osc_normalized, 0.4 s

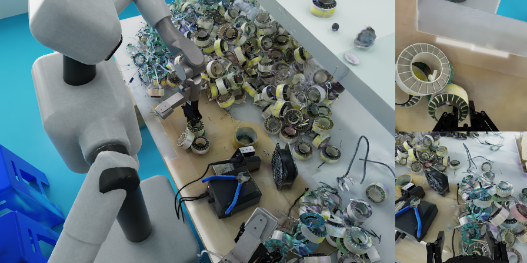R 263 -443 257, 76 30 -58, 37 -93 0, 70. L 315 105 32, -5 -4 -100, -27 96 -2, 17. Camera 18 -611 1018, 25 54 -80, 91 -41 0

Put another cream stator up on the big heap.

[0.000, 0.000, 0.000, 0.000, 0.000, 0.000, -1.00, 0.009, 0.020, 0.257, -0.003, 0.002, 0.016, 1.00]
